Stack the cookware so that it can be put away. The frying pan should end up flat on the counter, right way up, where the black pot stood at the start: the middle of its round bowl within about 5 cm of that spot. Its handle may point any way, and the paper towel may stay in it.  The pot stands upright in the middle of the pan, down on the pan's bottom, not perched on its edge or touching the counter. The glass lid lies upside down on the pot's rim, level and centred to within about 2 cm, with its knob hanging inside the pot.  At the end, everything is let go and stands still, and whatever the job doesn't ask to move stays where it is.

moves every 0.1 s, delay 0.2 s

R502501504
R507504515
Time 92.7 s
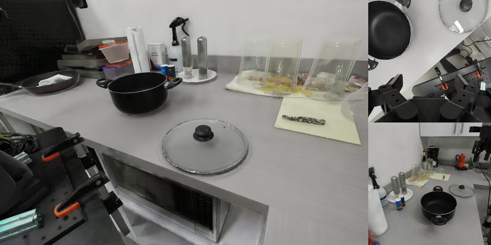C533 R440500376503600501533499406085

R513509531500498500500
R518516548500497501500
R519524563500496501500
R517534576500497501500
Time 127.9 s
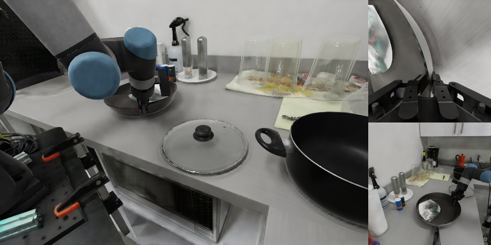C533 R456582397476588541518545413007

R501499500500500500527
R501499500500500499515
hold
R504485492
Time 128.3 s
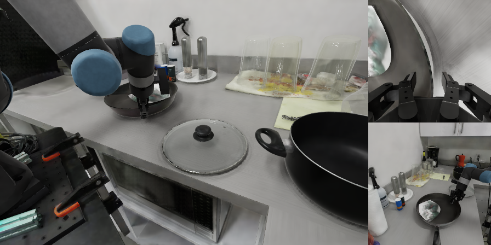C533 R456582397477588541518546413046

R508470485
R509460484
R507462490
R505464493
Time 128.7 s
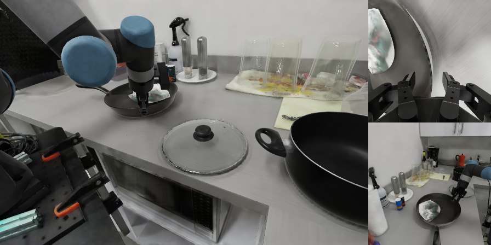C533 R458574393477588541519546413046

R505464493
R503457495
R502450498
R501464500
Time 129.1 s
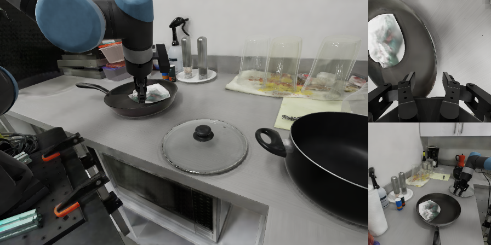C533 R459560391477588541519546413046

R501484500
R501500499
hold
R507500499
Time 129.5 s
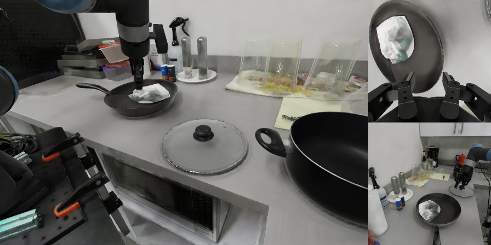C533 R460551391477588541519546413046

R524499497498500498500
R550497493495500496500
R576496486493499494500
R596497479491499493500
R612499471490499492500
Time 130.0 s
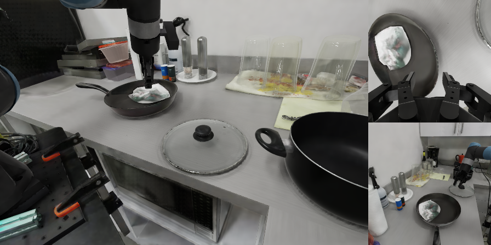C533 R474550389481591537521540411046

R621502463488499492500
R625506454487499492500
R623509446487498493500
R616513441487499494500
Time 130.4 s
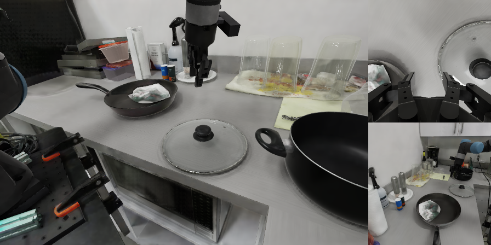C533 R523550375492597521527523406046

R605515438487499495500
R590516440488499496500
R573515446490499497500
R554513457492499498500
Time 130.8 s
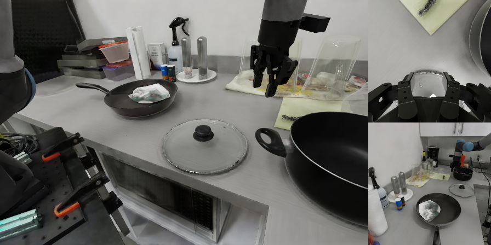C533 R560555354498600506529506404046

R533510472495500499500
R514505487
R503503496
hold
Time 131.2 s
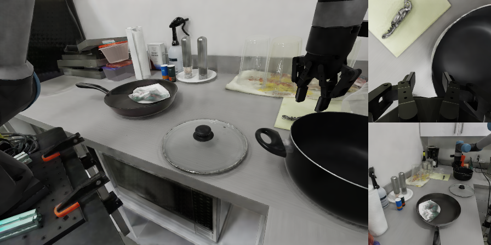C533 R572558345500600500529500404046

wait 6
R499507500
R499512500
R500517500
R500517500
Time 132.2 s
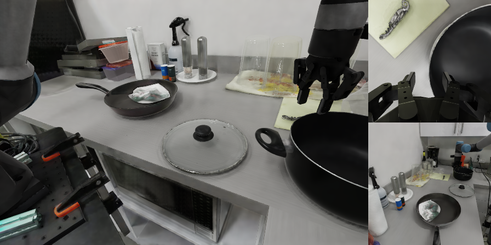C533 R572560345500600500529500404046

R500514500
R499514500
R500515500
R500517500
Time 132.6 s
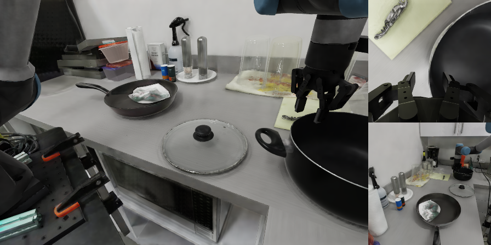C533 R572565345500600500529500404046

R500517500
R499517500
R499517500
R500510500500500500460
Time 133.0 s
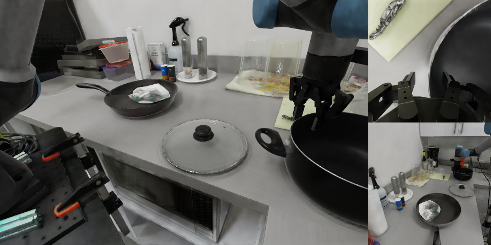C533 R572571345500600500529500404046

R500504500500500500460
R500500500500500500460
R500499500500500500471
R500499500500500500485
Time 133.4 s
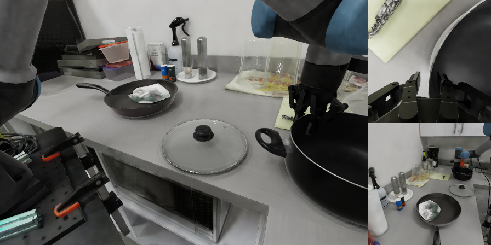C533 R572574345500600500529500404010

R500499500500500500495
R500499500500500500495
R500499500500500500495
R500489500
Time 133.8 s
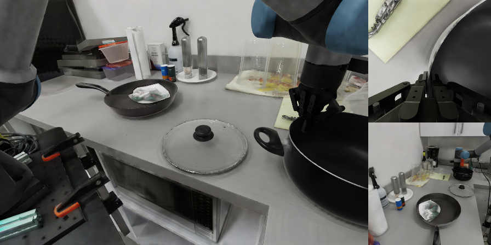C533 R572574345500600500529500404005

R500479500
R501461500
R502451500
R503442500
R503442500
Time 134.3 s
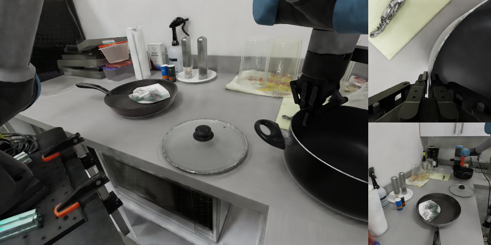C533 R571562345498600500529500404005

R503441500
R502441500
R502459500
R502479500
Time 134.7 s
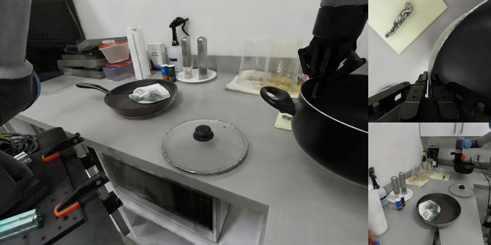C533 R571545345498600500529500404005

R503493500
R503494500
R502494500
R502495500
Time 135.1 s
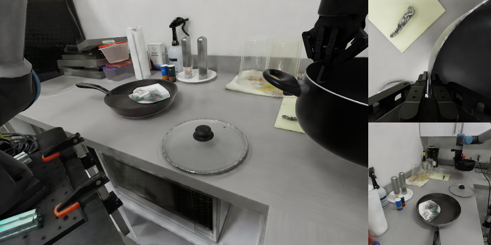C533 R571541345499600500529500404005

R501496500
R501498500
hold
hold
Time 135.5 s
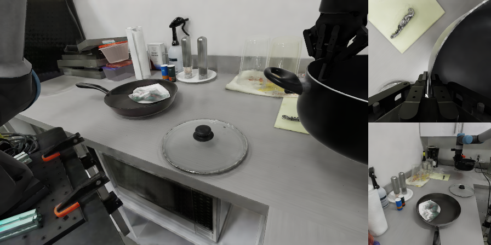C533 R572540345499600500529500404005

hold
R497499507500499500495
R489500527500496500495
R475501555500492500495
R458503583500487500495
R439504604500483500495
R420506617500480500495
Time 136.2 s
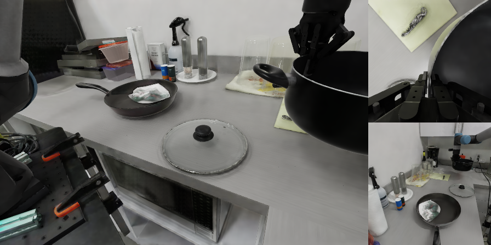C533 R564540361500600500537500407005

R400507622500478500495
R430505578500485500495
R419504575500484500495
R399506578500482500495
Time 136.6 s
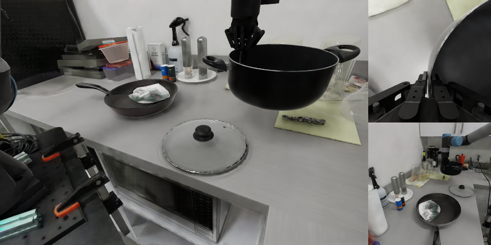C533 R533542401500600500559500420005

R409505569500484500495
R404506558500484500495
R388507555500481500495
R400506547500483500495
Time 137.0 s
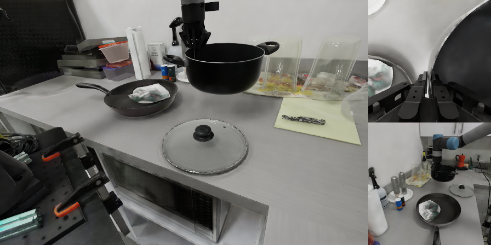C533 R505543422500600500573500431005

R403506534500484500495
R396507527500483500495
R363509529499478500495
R380508515500481500495
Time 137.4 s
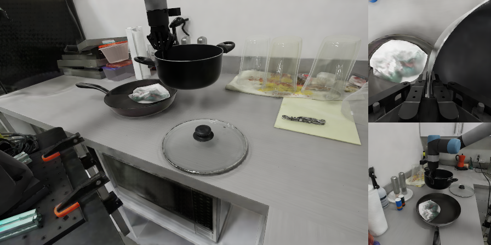C533 R463546438500600500587500451005

R401507505500485500495
R426506499500488500495
R455504498499493500495
R480503498499497500495
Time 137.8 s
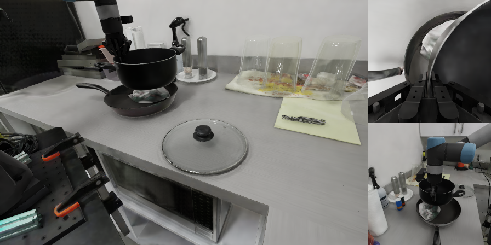C533 R423548441500600500596500471005

R494502498
R499501498
R499501498
R499502499
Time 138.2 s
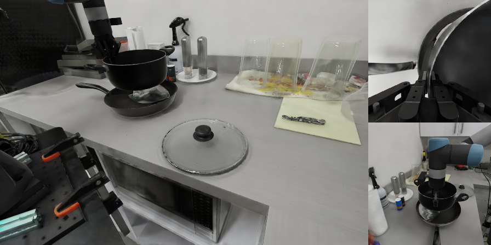C533 R420548441500600500596500472005

R499502499
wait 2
R499507499
R499513499
R500517500
R500518500
R500518500
R500518499
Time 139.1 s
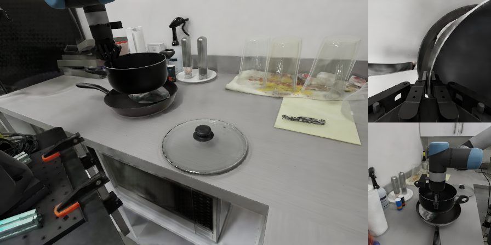C533 R420553441500600500596500472005

R500515500
R500515500
R500516500
R500518499
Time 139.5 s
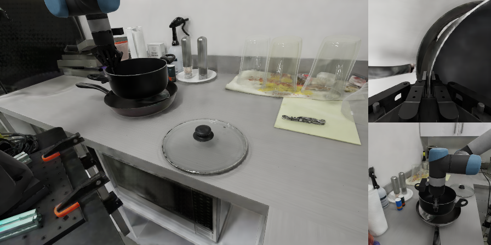C533 R420559441500600500596500472005

R500519499
R500519499
R500519500
R500515500
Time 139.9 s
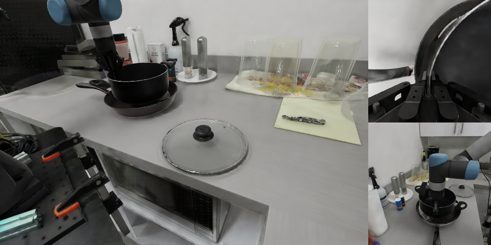C533 R420564441500600500596500472005

R500512500
R500509499
R500506499500500500540
R500503499500500500540
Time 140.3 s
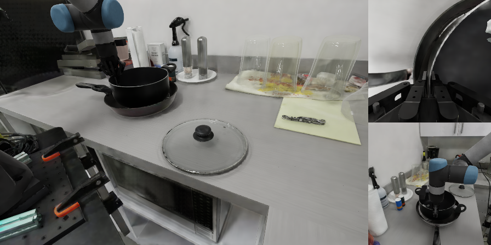C533 R420568441500600500596500472005

R500502499500500500540
R499502499500500501540
R499502499500500501540
R500501500500500501529
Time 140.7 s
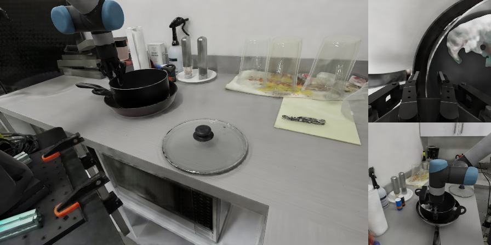C533 R420569441500600500596500472041

R500484499499500500517
R500466499499500500505
R500448500
R500444501
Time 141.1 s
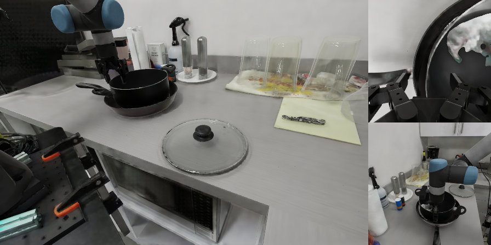C533 R420562440500600499596500472070

R500441502
R500441502
R500461502
R500482501
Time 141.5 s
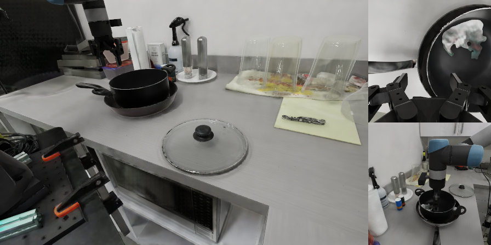C533 R420544441500600499596500472070

R500498501
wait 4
R506500499
R522503494501502500500
R546508485501504500500
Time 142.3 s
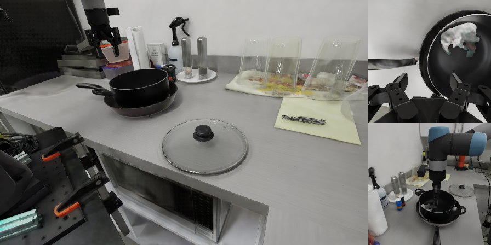C533 R421540441500600499596500472070

R570514473500506500500
R588518461500507500500
R599521447500509500500
R603524433500510500500
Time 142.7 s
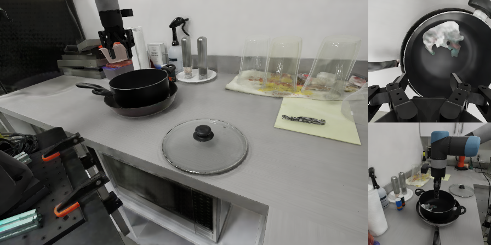C533 R443543433500600500594500466070

R602525420500511500500
R595525409500511500500
R585525402500511500500
R572523399500511501500
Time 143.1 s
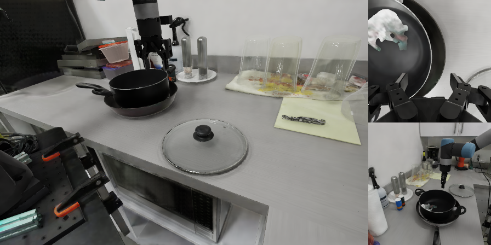C533 R480552406500600500589500454070

R558521402500510501500
R543519410500509501500
R530516424499507500500
R520512441500506500500
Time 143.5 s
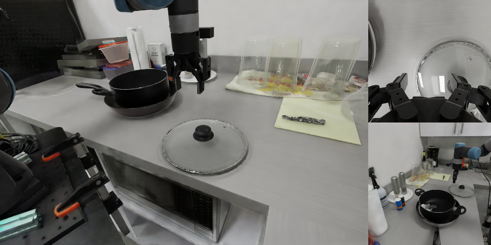C533 R504559371500600500582500443070

R510508463500504500500
R503505484
R500502496
hold
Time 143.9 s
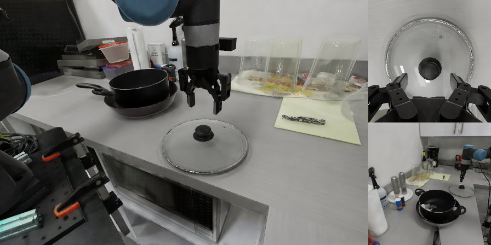C533 R510562356500600500579500438070

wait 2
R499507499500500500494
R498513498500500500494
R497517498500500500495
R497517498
